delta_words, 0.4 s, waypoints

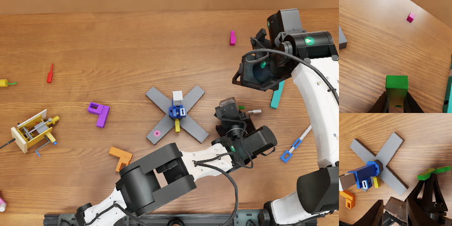R 186 679 332, -38 91 17, 92 39 -7, 24. L 201 834 310, 8 46 88, 87 -47 17, 15. Camera 913, 0 94 34, 100 0 0

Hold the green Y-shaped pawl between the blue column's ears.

R right 0 tipaway 0 close 1 L left 12 down 36 near 2 ccw 1 tipleft 5 close 15
